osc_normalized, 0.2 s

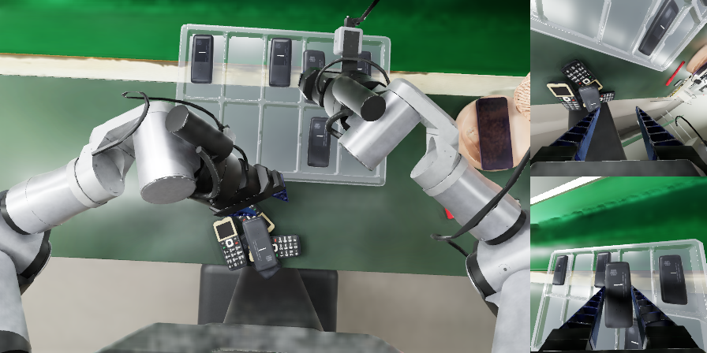R 469 -85 81, 55 26 -79, 5 -96 -27, 47. L 205 -1 129, -20 -49 -85, 42 -83 38, 69. Camera 218 5 854, 5 0 -100, 5 -100 0

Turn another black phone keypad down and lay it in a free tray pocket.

[0.096, -0.085, -0.064, -0.217, -0.007, -0.066, 0.42, -0.109, 0.026, -0.046, 0.186, 0.113, -0.048, -0.36]
